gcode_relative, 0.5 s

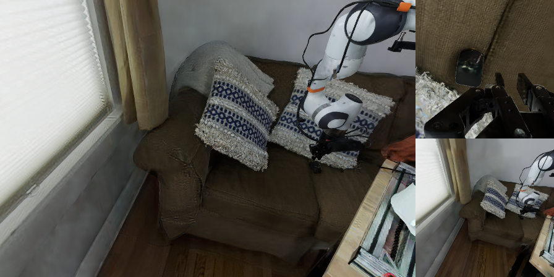R 349 -274 255, 8 -6 -99, 58 82 -1, 20. Camera 166 685 932, 56 -57 -60, -68 -73 6

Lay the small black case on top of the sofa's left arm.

G91 G1 X-6.3 Y-36.0 Z-31.2 A1.1 B1.4 C-6.8 S83.5
